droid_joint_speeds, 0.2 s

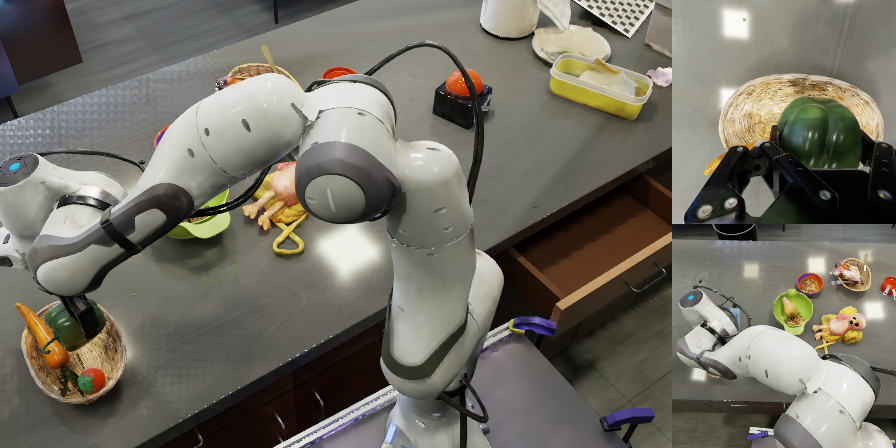R joints 27 13 24 -113 -6 125 -47, 389 450 118, -1 0 -100, -99 -16 1, 73. Camera -443 454 1118, 58 -35 -73, -52 -85 0

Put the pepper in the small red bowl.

[0.00, -0.10, 0.00, 0.13, 0.06, -0.22, -0.04, 0.63]
